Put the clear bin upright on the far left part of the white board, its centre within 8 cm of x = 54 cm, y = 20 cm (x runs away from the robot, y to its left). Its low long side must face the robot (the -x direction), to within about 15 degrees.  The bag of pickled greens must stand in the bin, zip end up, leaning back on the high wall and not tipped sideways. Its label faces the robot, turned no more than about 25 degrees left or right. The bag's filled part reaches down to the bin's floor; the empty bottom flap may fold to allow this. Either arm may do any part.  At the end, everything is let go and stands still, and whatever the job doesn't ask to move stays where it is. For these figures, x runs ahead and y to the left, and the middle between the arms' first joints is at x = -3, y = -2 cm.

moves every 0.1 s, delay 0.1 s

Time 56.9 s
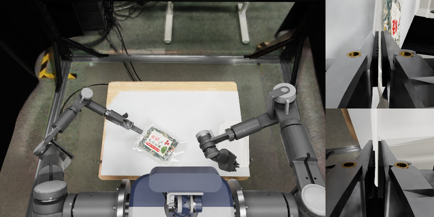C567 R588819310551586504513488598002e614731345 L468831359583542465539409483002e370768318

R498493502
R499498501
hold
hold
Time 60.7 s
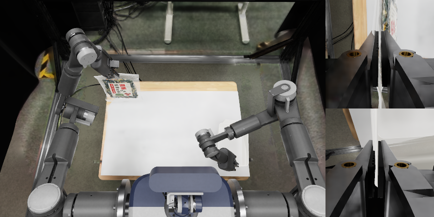C567 R587817310550586504513488598002e612727346 L448740392518596520500520402002e402727349

R486504513499493502498e495502500
R479504519500491503498e492503500
R473504523500489503498e490503500
R469504528500487503498e488504500
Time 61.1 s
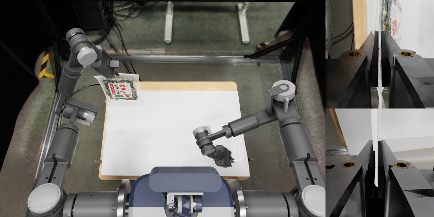C567 R581818317547588509501489599002e610727346 L448740392518596520500520402002e402727349

R465504532500485504498e488504499
R464502534500484503498e487504499
R463500535501484502498e485504499
R463498536501483501498e484504498
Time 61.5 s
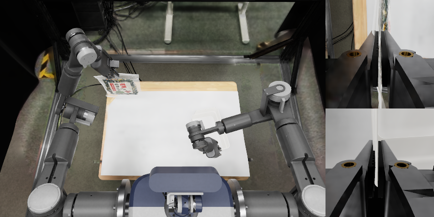C567 R567819332540589520478488597002e605729346 L448740392518596520500520402002e402727349

R465496536501483500498e484504498
R467495534502484499498e485504498
R470494532502485498498e485504498
R473493530501486498498e487504498
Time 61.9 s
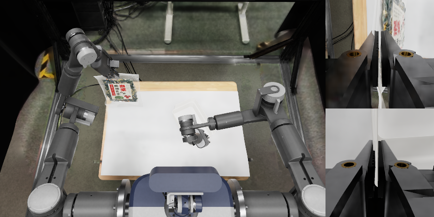C567 R552817348534588532453486587002e599730345 L448740392518596520500520402002e402727349

R477493526501488498498e489503498
R482493522501490498498e490503498
R486494517501492497498e491502498
R490496512501495498498e492501499
